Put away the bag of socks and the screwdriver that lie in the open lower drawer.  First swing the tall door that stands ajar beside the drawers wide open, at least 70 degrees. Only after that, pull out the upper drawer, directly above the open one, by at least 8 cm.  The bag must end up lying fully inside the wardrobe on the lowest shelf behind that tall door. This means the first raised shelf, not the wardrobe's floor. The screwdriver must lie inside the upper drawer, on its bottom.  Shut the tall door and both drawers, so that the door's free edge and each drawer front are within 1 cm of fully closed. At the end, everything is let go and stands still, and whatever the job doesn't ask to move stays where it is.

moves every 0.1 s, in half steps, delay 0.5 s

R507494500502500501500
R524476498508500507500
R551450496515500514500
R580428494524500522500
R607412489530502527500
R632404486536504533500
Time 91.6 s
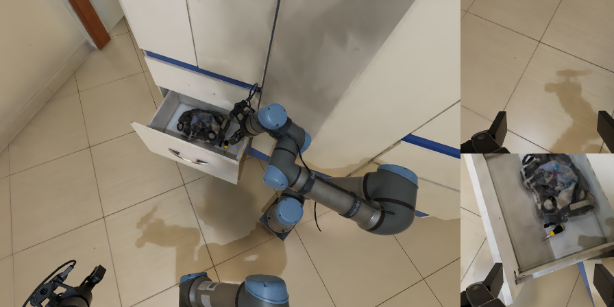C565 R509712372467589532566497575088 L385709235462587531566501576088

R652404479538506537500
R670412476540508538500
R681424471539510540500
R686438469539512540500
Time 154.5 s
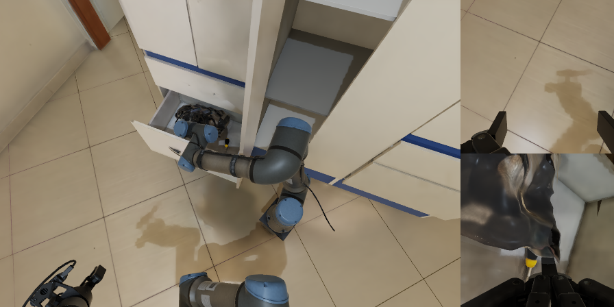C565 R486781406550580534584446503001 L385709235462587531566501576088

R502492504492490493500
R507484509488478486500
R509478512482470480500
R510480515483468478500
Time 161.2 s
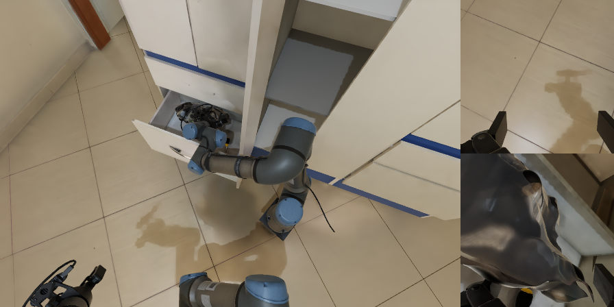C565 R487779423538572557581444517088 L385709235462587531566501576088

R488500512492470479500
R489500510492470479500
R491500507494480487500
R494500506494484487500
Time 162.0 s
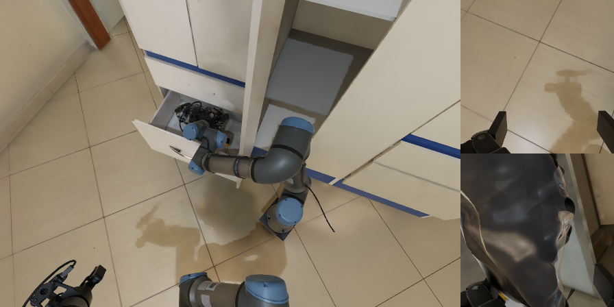C565 R484778427534570562552431550088 L385709235462587531566501576088

R494498506496490491500
R492498505496490491500
R494500506498490492500
R495500504497490493500
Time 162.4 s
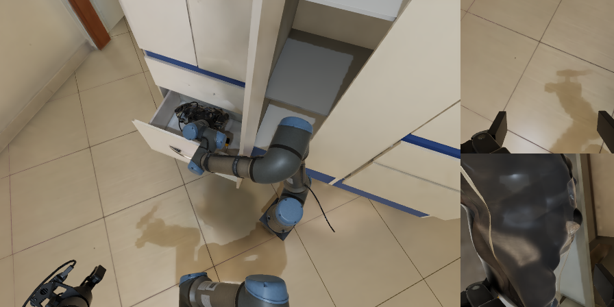C565 R483778428534570563543429556088 L385709235462587531566501576088

R495500504497490493500
R496500502498494496500
R495500504498494496500
R495500504499494495500
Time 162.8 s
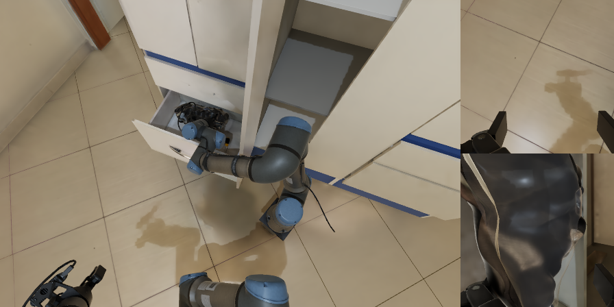C565 R482778429534570563535429560088 L385709235462587531566501576088

R495500504497492493500
R495500504499492495500
R493500503499492495500
R495500501499492495500
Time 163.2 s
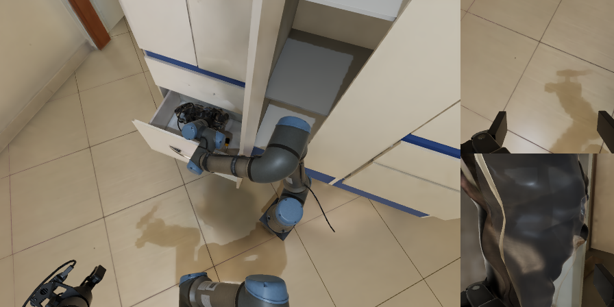C565 R481778430533570564530429563088 L385709235462587531566501576088

R496500502497492493500
R495500504497492493500
R496500502498496496500
hold
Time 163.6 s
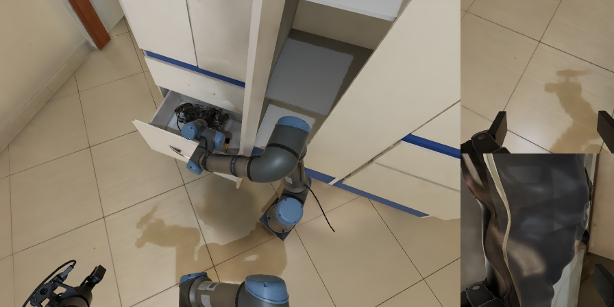C565 R480778431532570564524428565088 L385709235462587531566501576088

hold
hold
hold
R497500501499496497500
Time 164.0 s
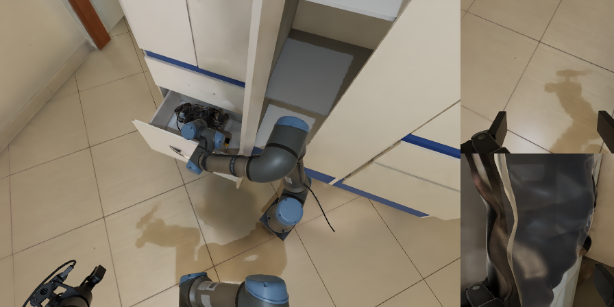C565 R480779431532570564519429568088 L385709235462587531566501576088

R496498502497492493500
R495498504496490491500
R496500502496490491500
R497502501497492493500
R496500502497492493500
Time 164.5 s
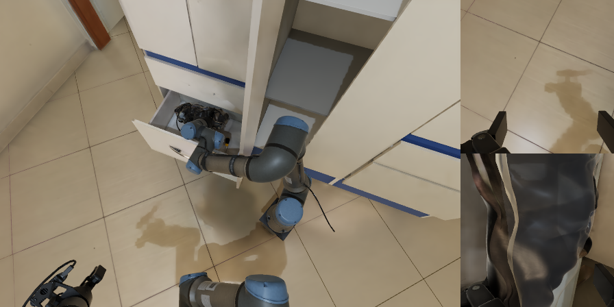C565 R480779431532570564518429568088 L385709235462587531566501576088

R496502502496492491500
R496502502495490490500
R496502502495490490500
R497500501497494493500
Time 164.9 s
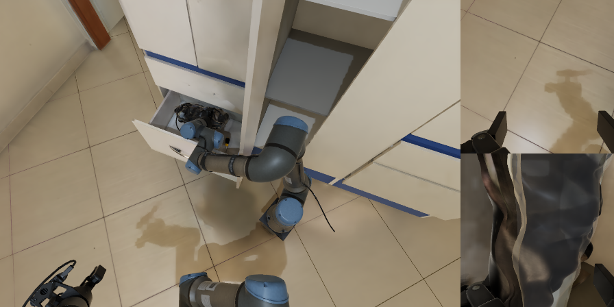C565 R479778432531569565511430570088 L385709235462587531566501576088

hold
R500502500500500500460
R500502500500500500460
R500502500500500500460
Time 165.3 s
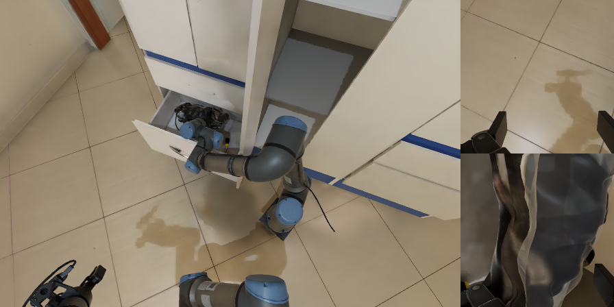C565 R478778432532570565503431573088 L385709235462587531566501576088

R501502498500500500460
R500502500500500500460
R500500500500500500460
R500500500500500500460
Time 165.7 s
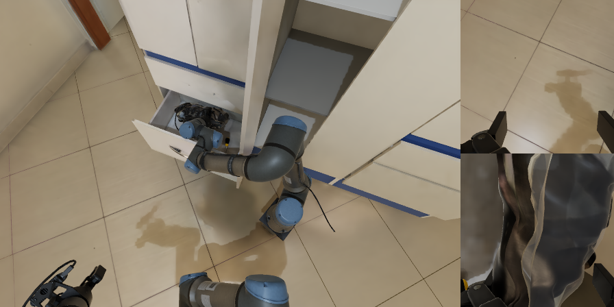C565 R478778432532570565501432573072 L385709235462587531566501576088

R501500498500500500460
hold
hold
hold
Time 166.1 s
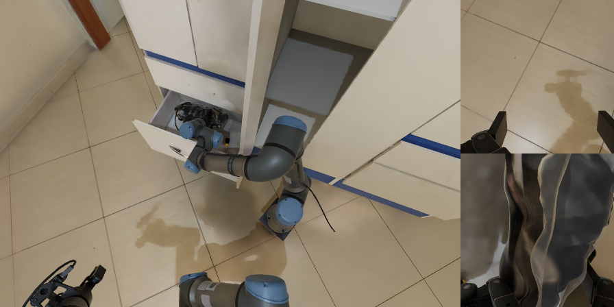C565 R478778432532569565501432573064 L385709235462587531566501576088

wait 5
R496490495
R495480490
R492470486
R492466486
R493472489502500501460
R495472490502500501460
R495472490500500500460
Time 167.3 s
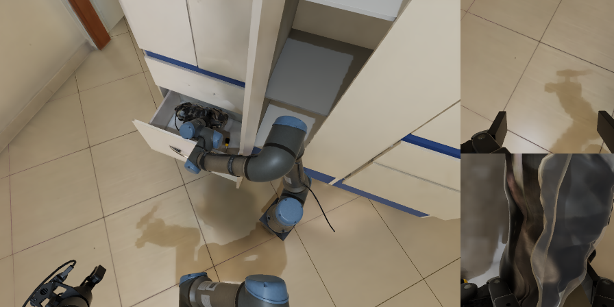C565 R478777431532570564501432573064 L385709235462587531566501576088

R493466489500500500460
R491466488499500502460
R491466488501500503460
R493476491502500501460
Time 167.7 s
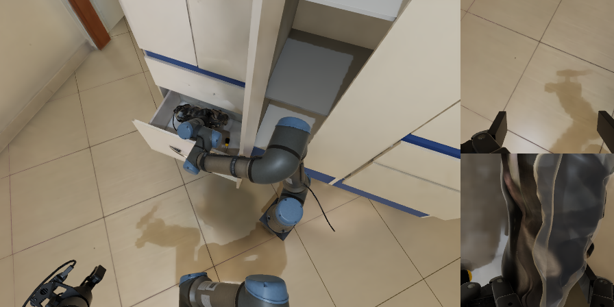C565 R477773428532569564501432573060 L385709235462587531566501576088

R492478490502500501460
R493476489499500502460
R490468485
R490466485
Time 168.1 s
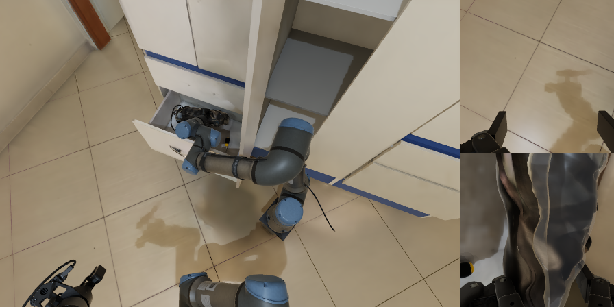C565 R476768426532570564501432574056 L385709235462587531566501576088

R490466485499502502490
R490468485
R490468485498500503490
R493474489
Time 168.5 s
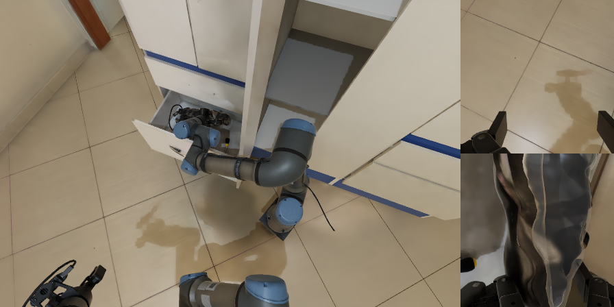C565 R475764423531571563501433574054 L385709235462587531566501576088

R493472489498500503490
R491472488
R489468484498500503490
R490468485
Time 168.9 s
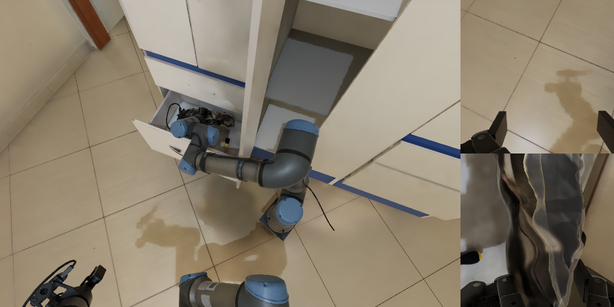C565 R473759420532572562502434575054 L385709235462587531566501576088

R490468485498500503490
R490468485
R490468485496502502490
R492470486
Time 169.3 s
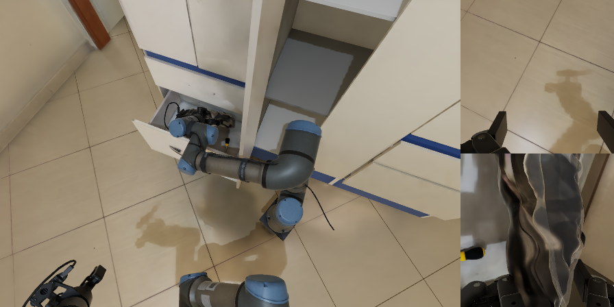C565 R472755417531573561502435576053 L385709235462587531566501576088

R492470486
R490470485499500502490
R490468485
R490468485498500503490
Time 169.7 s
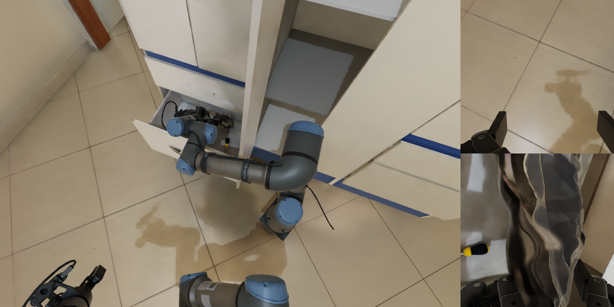C565 R471751414530574560503437577053 L385709235462587531566501576088

R491468483
R490466485498500503490
R490468485498500503490
R491472488
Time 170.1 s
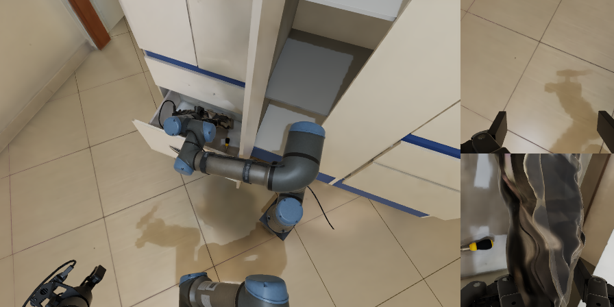C565 R470746411530576558503438579053 L385709235462587531566501576088

R493482491
R497488498
R499494502
R499494502
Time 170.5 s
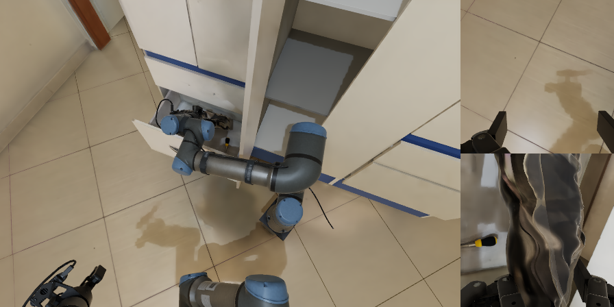C565 R468741408529577557504440580053 L385709235462587531566501576088

R498494503
R498494503
R498496503
hold
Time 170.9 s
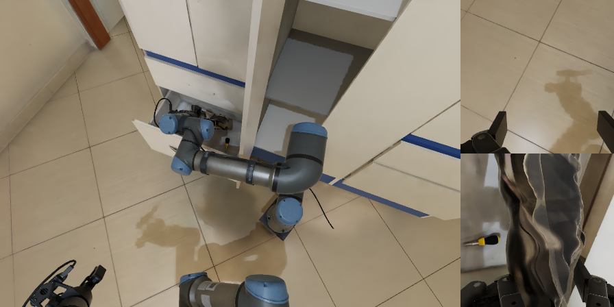C565 R468739406529577556504440580053 L385709235462587531566501576088

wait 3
R497494498
R489476496498498499490
R478450489498496496490
R466422482499492495490
R459398475501490491490
R457378470501488491490
R462362463500488488490
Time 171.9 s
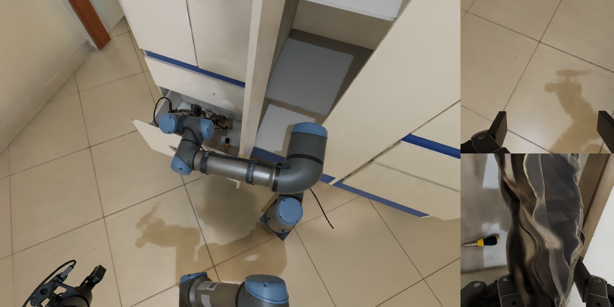C565 R467737407528577557505440580053 L385709235462587531566501576088

R473352456500486488490
R482346452500486488490
R495346450500484488490
R508350449500486488490
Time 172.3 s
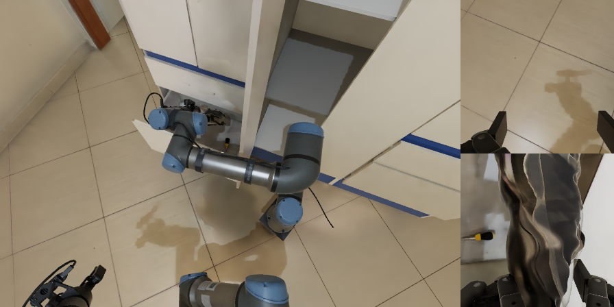C565 R460720403529576558498440580053 L385709235462587531566501576088

R519358449502486489490
R529370452502486489490
R533386457502486489490
R536404463501488491490
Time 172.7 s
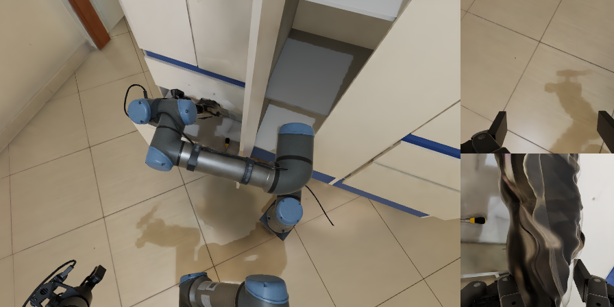C565 R457692395528574561487440579053 L385709235462587531566501576088

R535426469501492494490
R529446478501494494490
R518468485500496496490
R506486494
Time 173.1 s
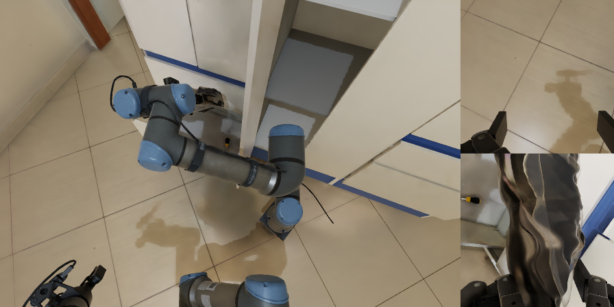C565 R462668386528572564476441577053 L385709235462587531566501576088

R501498498
hold
hold
hold
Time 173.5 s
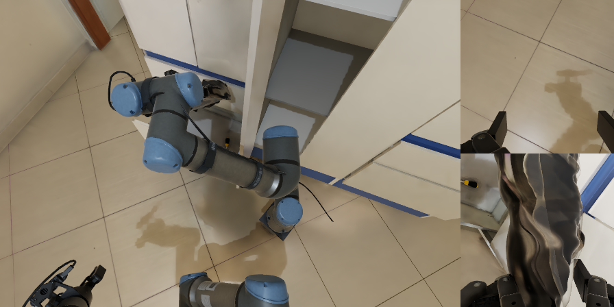C565 R467656382527570565471441575053 L385709235462587531566501576088

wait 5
R499500497498498499490
R498496487497492498490
R497488475495484497490
R493480461492476498490
R493474449489468496490
R493470438485460493490
R494464429485452491490
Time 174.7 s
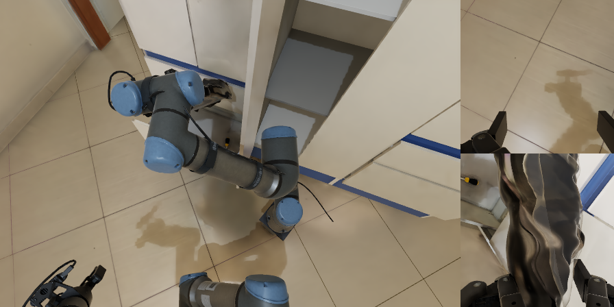C565 R467656381527571565469443576053 L385709235462587531566501576088

R495458422485444491490
R498456417486438492490
R504454412486434492490
R508454409488432493490
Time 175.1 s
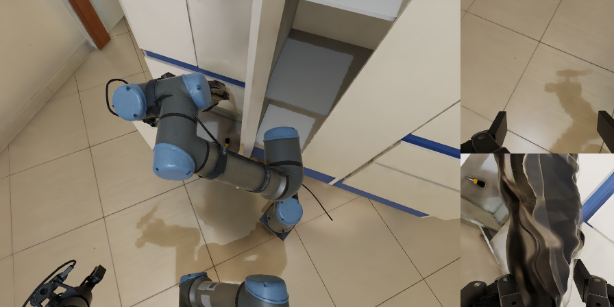C565 R466652373517574564453449572053 L385709235462587531566501576088

R511450408489428491490
R516448411492426493490
R519450414495424492490
R524452417496426495490
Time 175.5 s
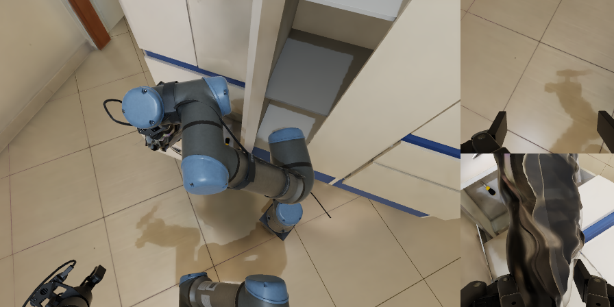C565 R465645358499580560427458554053 L385709235462587531566501576088

R526454422498426496490
R529454429499430497490
R531456437502434501490
R530460441503440502490
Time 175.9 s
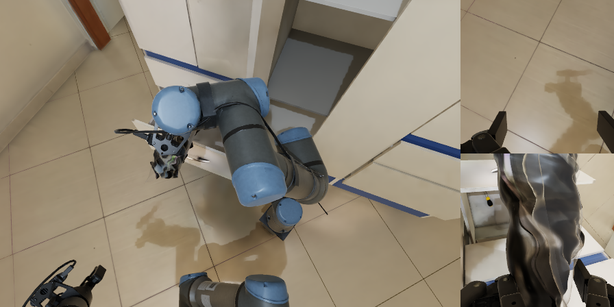C565 R468636342477583550408465517053 L385709235462587531566501576088

R530464450503446502490
R525470459503452502490
R521474468503462502490
R518482478502472504490
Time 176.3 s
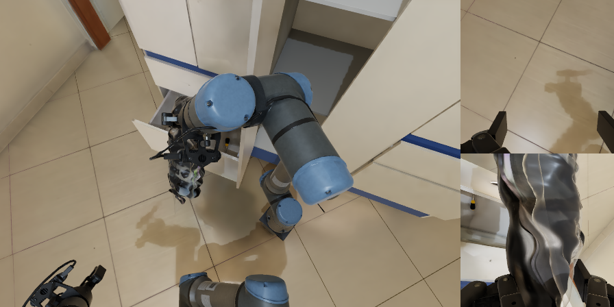C565 R473628329460584536409467476053 L385709235462587531566501576088

R511488486502482504490
R506494494501492503490
hold
hold
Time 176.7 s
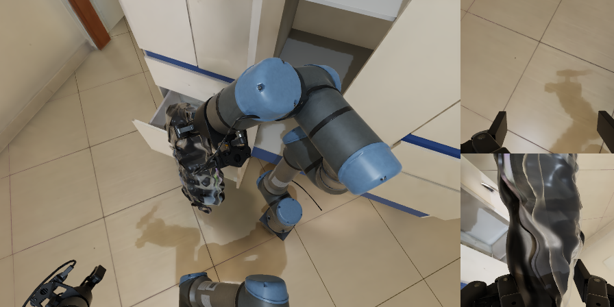C565 R478622321450583523421467448053 L385709235462587531566501576088

hold
hold
R503496495500498500490
R511490478500490500490
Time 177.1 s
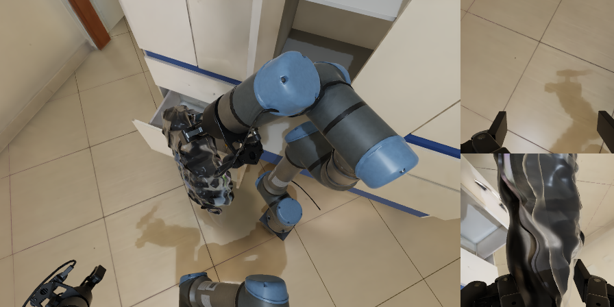C565 R479621319447582520426467442053 L385709235462587531566501576088

R525482459498478499490
R539476439497466501490
R553472431496458500490
R564472429496452500490
R572474438496446500490
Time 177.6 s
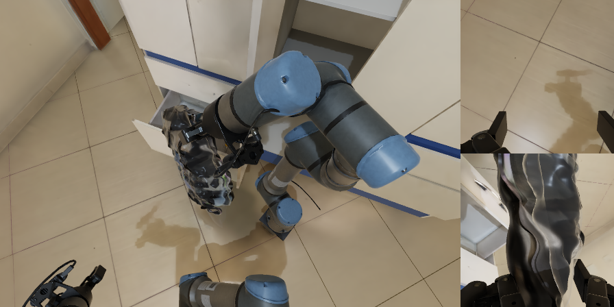C565 R480620318447582519427467441053 L385709235462587531566501576088

R572484445496442500490
R569492459496442500490
R560500473496444500490
R551508484496446500490
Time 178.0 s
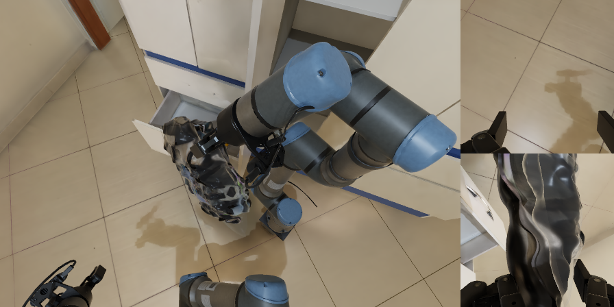C565 R488616307444583504443465426053 L385709235462587531566501576088

R539514493497452498490
R527516498497460498490
R516514500498470499490
R508512498500480500490
